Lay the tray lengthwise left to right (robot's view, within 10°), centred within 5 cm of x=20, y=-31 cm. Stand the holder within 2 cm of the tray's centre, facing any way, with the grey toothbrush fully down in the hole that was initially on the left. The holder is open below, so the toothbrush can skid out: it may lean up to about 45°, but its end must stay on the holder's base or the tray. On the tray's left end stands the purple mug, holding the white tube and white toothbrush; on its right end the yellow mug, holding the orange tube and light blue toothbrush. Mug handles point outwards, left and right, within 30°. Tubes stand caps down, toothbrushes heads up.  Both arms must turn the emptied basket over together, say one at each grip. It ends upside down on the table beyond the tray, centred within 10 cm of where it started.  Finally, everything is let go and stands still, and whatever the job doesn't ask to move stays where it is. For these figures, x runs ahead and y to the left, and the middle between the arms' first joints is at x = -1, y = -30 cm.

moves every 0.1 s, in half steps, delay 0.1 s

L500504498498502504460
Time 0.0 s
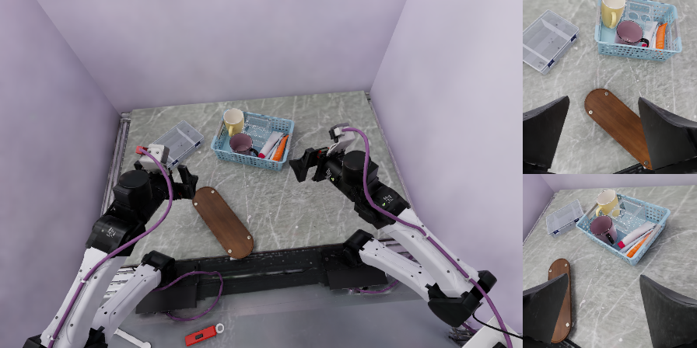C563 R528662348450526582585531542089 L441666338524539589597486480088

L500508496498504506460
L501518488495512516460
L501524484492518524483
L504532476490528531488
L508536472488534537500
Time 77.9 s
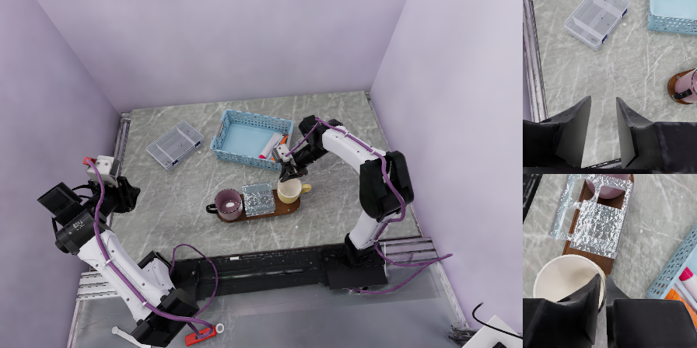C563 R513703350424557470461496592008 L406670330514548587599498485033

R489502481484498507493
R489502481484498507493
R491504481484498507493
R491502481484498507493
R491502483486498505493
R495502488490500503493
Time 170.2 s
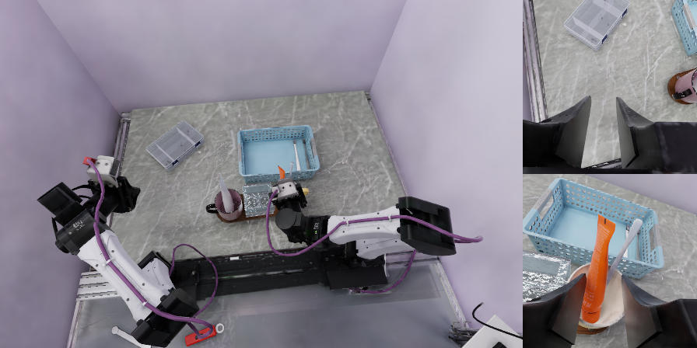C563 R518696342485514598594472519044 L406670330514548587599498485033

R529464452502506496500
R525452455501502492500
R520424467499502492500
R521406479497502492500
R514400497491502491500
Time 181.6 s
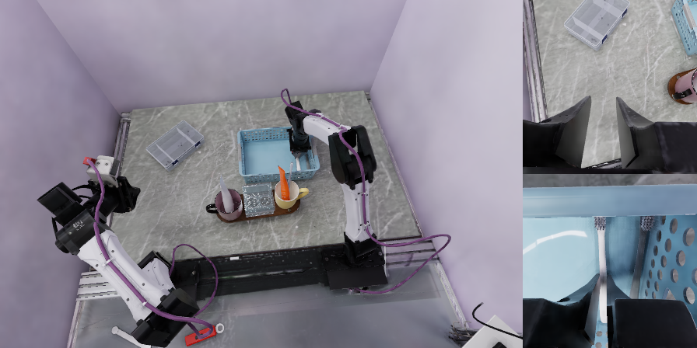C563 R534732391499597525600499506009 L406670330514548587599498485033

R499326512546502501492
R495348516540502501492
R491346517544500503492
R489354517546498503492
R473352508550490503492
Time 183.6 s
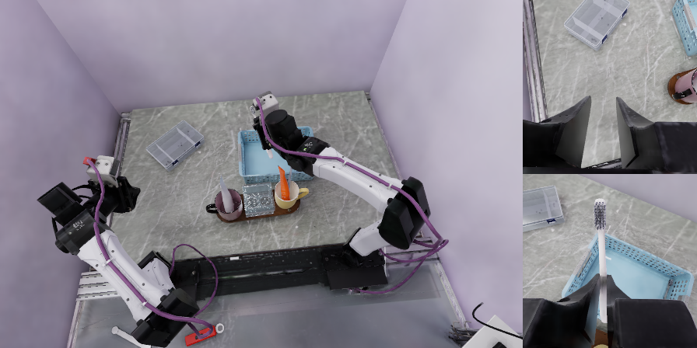C563 R496668376456538581586494550009 L406670330514548587599498485033

R468394464538504530492
R462418443536504528492
R460430437530502528492
R466438440526502528492
R473440444524506530492
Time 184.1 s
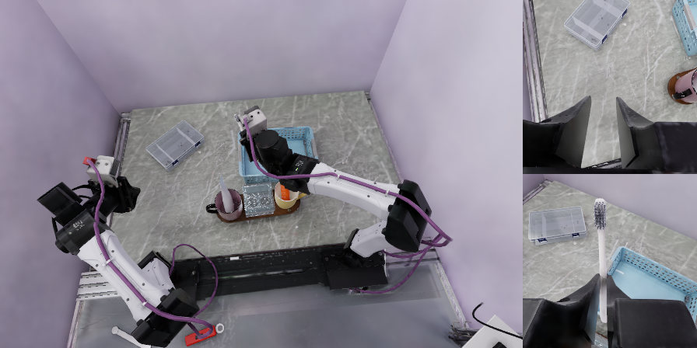C563 R485665367449524583584493554009 L406670330514548587599498485033

R470446440522506531492
R479442453518506529492
R477446454516506529492
R475452456514506529492
R466470442512504529492
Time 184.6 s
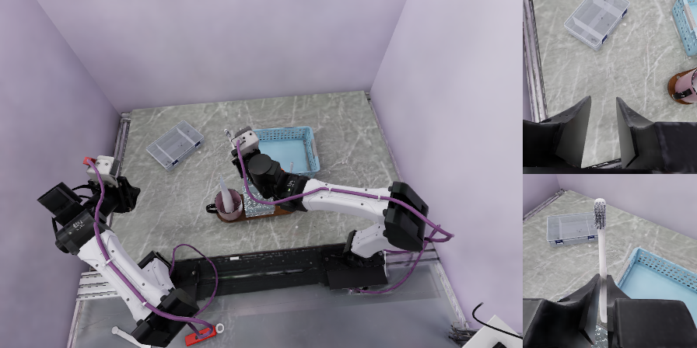C563 R478667356446515583583494555009 L406670330514548587599498485033

R471474452510502525492
R473480456509502523492
R476478464507504520492
R474476460505502520492
R474480460505500516492
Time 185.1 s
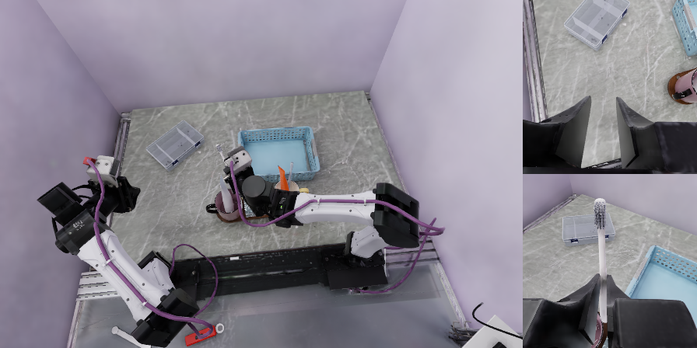C563 R471672346443510582582496558009 L406670330514548587599498485033

R484478471503502516492
R487474479503502516492
R491472481503502514492
R491472483501502514492
R493474484501502512492
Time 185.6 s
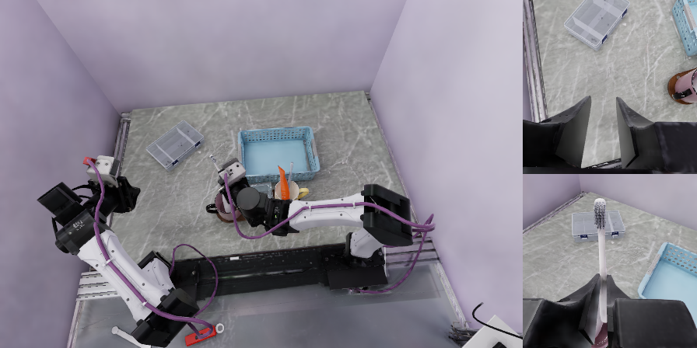C563 R467676341441509580580496560009 L406670330514548587599498485033

R493474486501502512492
R493474486501502512492
R493476484501502510492
R495472488501502512492
R497468490501502512492
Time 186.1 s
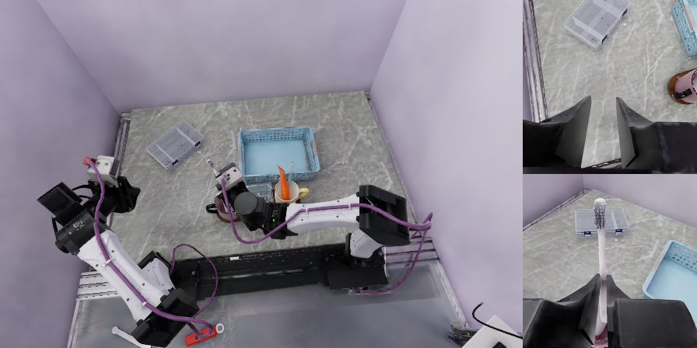C563 R466678339440510579579495561009 L406670330514548587599498485033

R500464496501504512492
R500464496501504514492
R500464496501504514492
R500462496501504514492
R500466496501502512492
R500468498499502510492
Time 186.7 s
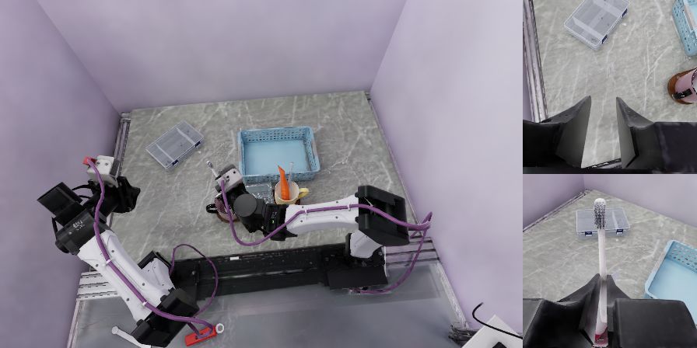C563 R466678338440509580580495560009 L406670330514548587599498485033

R500470500499502510492
R500472500499500508492
R500474500502500506492
R498476500
R498484500
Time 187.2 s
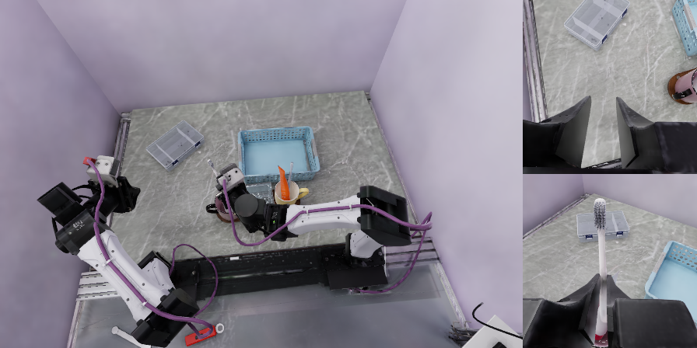C563 R466675338441507580580498559009 L406670330514548587599498485033

R498494500
hold
R500506500
R500506500
R500504500
R500504500
R500504500
R500506500
R500504500
R500504500
R500500500500500502492
R498496500501500508492
R502512494501500510492
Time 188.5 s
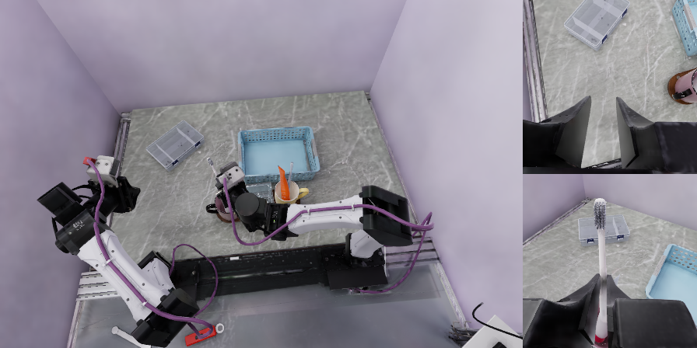C563 R466673338441506580580499559009 L406670330514548587599498485033

R507530490501502510492
R513562485
R517584483
R515594485
R515594487498502496492
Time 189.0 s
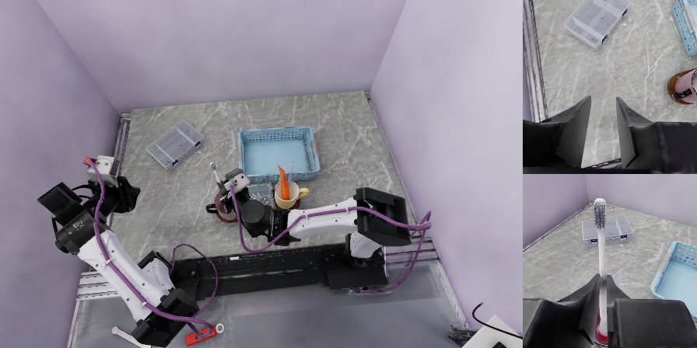C563 R467678335440502580580503560009 L406670330514548587599498485033

R515580489
R512554493
R510546495498502500492
R510544495
R512550495498502496492
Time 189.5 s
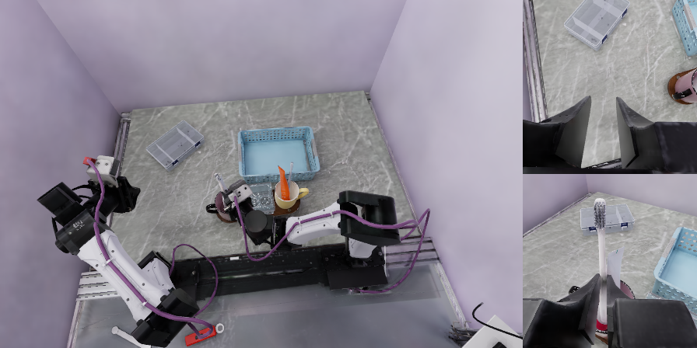C563 R468687333440502580580503560009 L406670330514548587599498485033

R512554495499502492492
R510546499499502492492
R510542499499502492492
R512544499499502492492
R512548497499502490492
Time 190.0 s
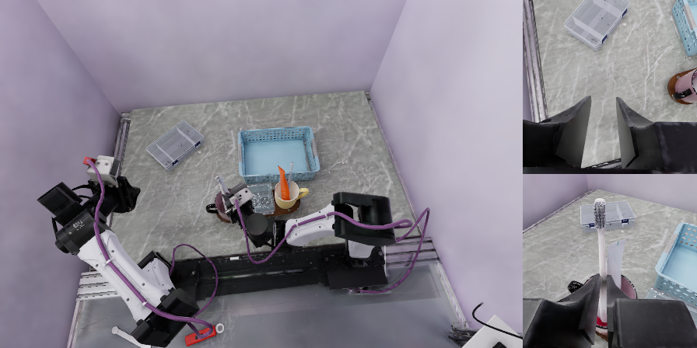C563 R468690332439502580580502560009 L406670330514548587599498485033

R514554497497502488492
R512546499497502490492
R512540501499502492492
R512538501499502492492
R512536501499502492492
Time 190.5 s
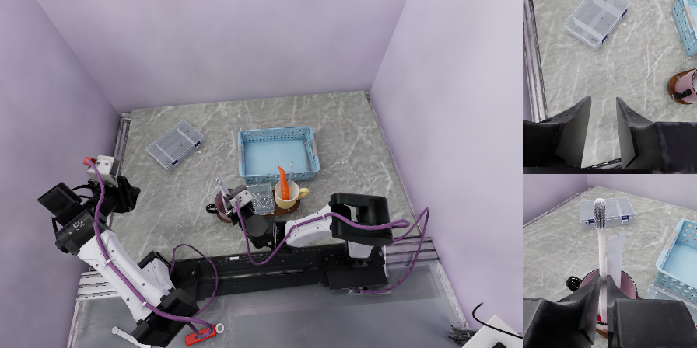C563 R469693332439503579580501561009 L406670330514548587599498485033

R510536501499502492492
R510532501499502492492
R510530501499502492492
R506518500
R502506500
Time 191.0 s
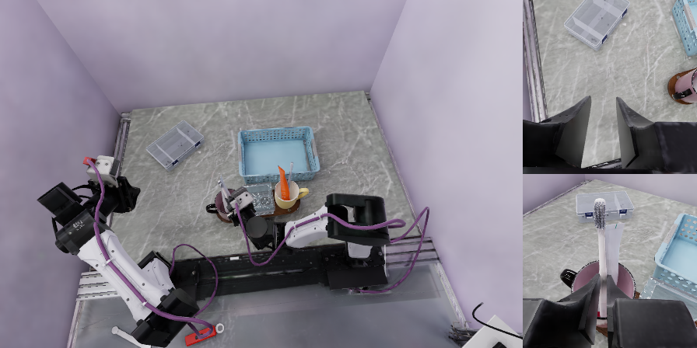C563 R470697332440506580580499560009 L406670330514548587599498485033

hold
hold
R500502500498500500521
R500502500498500500521
R500502500498500500519
hold
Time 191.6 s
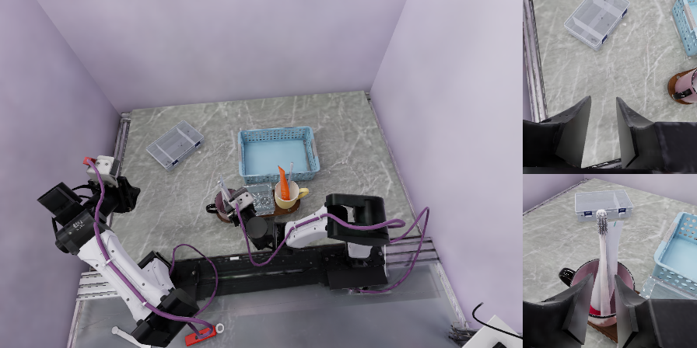C563 R470697332440506580580499560028 L406670330514548587599498485033

hold
hold
hold
hold
R500498500
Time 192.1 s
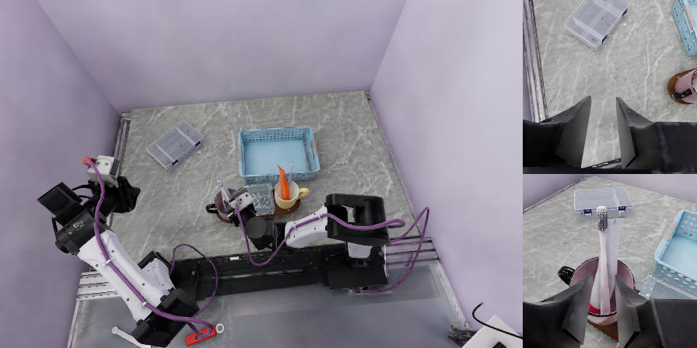C563 R470698332440507580580498560028 L406670330514548587599498485033

R504496498500502500500
R510496497500504498500
R521490487
R529482478500506498500
R546484465501504488500
R559490460499502480500
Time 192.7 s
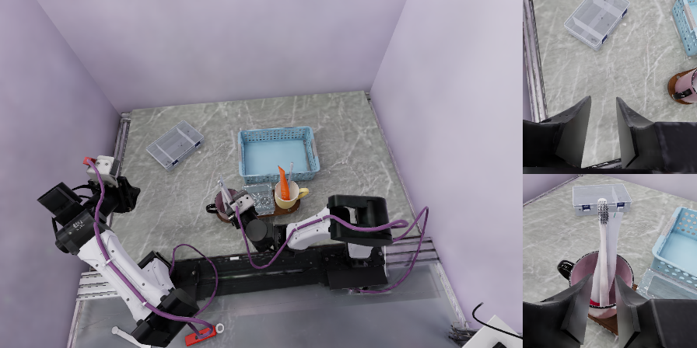C563 R472698329441509580581496559028 L406670330514548587599498485033

R576486477498504470500
R586480495494508462500
R595462516492512461500
R599450526493516459500
R596436534490518461500
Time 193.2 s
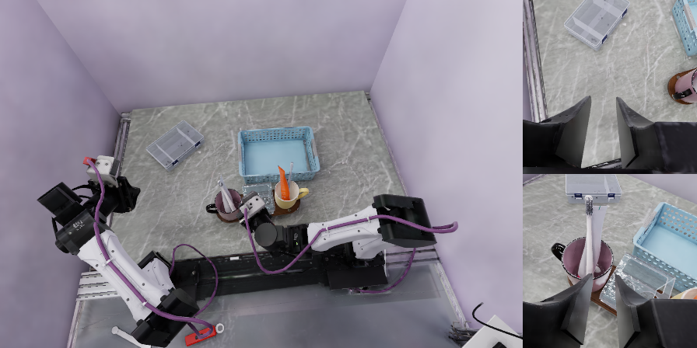C563 R484690325443518580580488559028 L406670330514548587599498485033

R600430540491520459500
R603430545487520459500
R603428543485518459500
R597444546478518461500
R589462550474518460500
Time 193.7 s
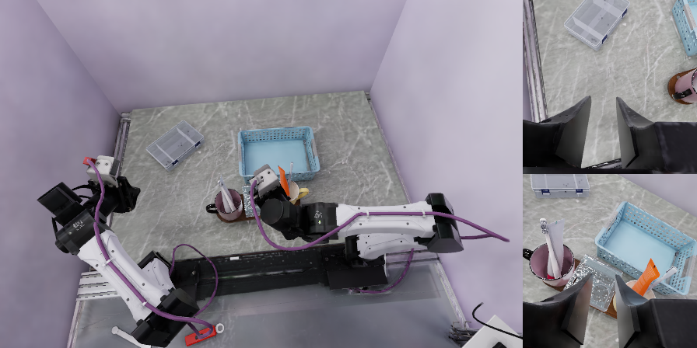C563 R499671332457531585584479550028 L406670330514548587599498485033

R583492551471520458500
R575510551467522458500
R569522550463522458500
R569522552458524461500
R571514551456526465500
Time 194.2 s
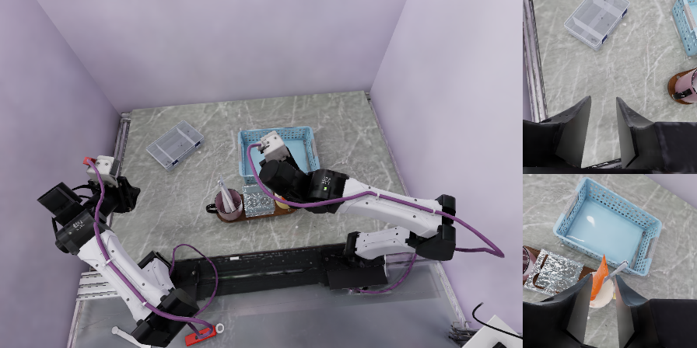C563 R512666344479551584586469540028 L406670330514548587599498485033

R571510549456528469500
R569510545454528473500
R570512541452528475500
R557510548455528483500
R544508557461528489500
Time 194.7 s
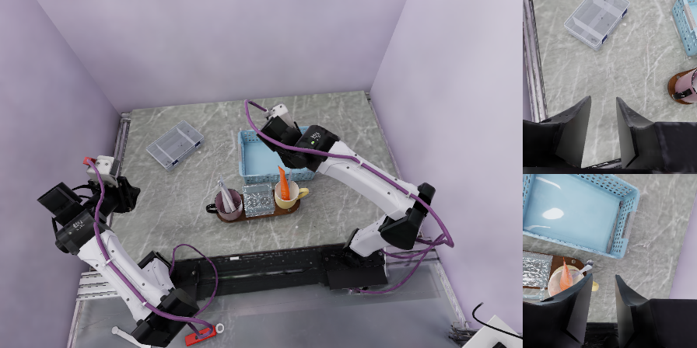C563 R523666357505571571588464530028 L406670330514548587599498485033

R530528560468526496500
R522546560474522498500
R517554547478518501500
R515562543480514499500
R513566543482514501500
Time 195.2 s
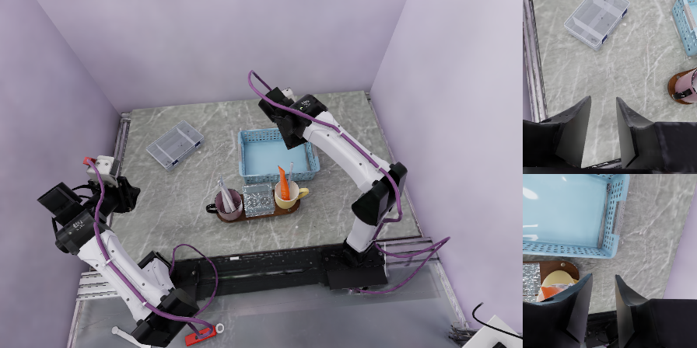C563 R529672369519581555591464522028 L406670330514548587599498485033

R515574545482516499500
R510558537488512501500
R510564537486512501500
R512568537486512501500
R517580543484516501500
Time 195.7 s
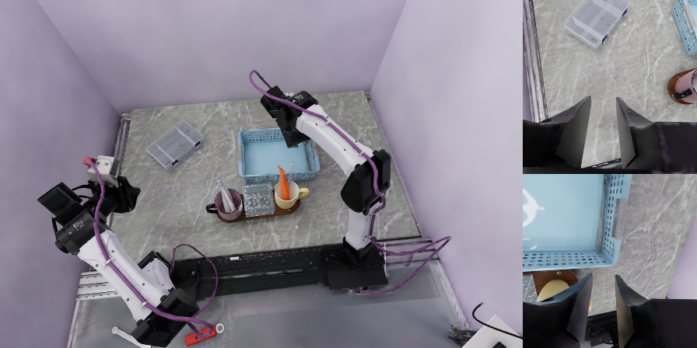C563 R531684375525586545591464519028 L406670330514548587599498485033

R514566535486514499500
R514568535484514499500
R512566537486514501500
R515572545484518501500
R519576547484518501500
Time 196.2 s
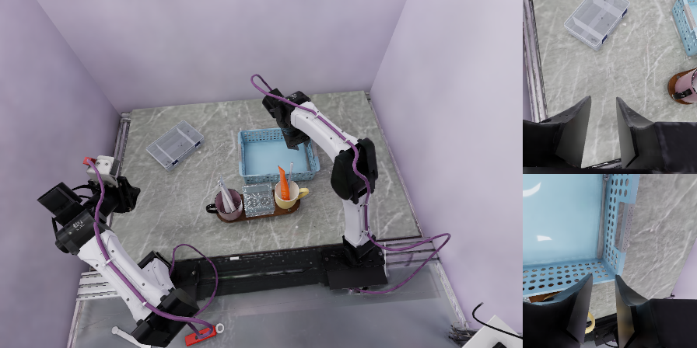C563 R534697381530589534592463515028 L406670330514548587599498485033

R517570543484518501500
R514556533486514501500
R510540527490512503500
R511530519490510501500
R513520509492508501500
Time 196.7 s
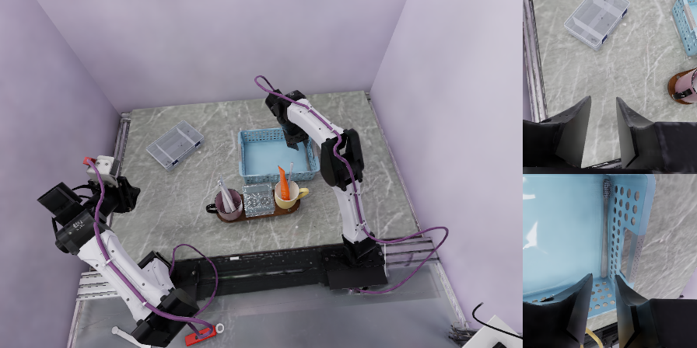C563 R536710389534591524592463510028 L406670330514548587599498485033

R513516509492506499500
R514516507492506499500
R511516509494506500500
R513518509494506500500
R513518509494506500500
